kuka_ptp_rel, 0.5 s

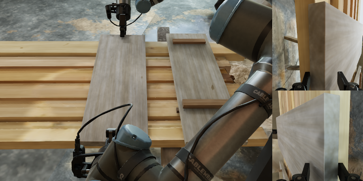R joints -76 -153 -56 -61 150 0, 772 -16 32, -19 83 -52, 12 -50 -86, 49. L joints -39 -146 -63 -110 48 58, 628 596 21, 20 -85 -48, 11 -47 88, 48. Camera 441 1090 700, 17 -73 -66, -97 -24 1

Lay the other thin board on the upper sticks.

R: PTP_REL {A1 -0.02, A2 0.53, A3 0.62, A4 -2.11, A5 -0.11, A6 -0.80}
R: GRIP(0.0)
L: PTP_REL {A1 0.11, A2 0.38, A3 0.35, A4 -0.99, A5 -0.18, A6 0.24}
L: GRIP(0.0)
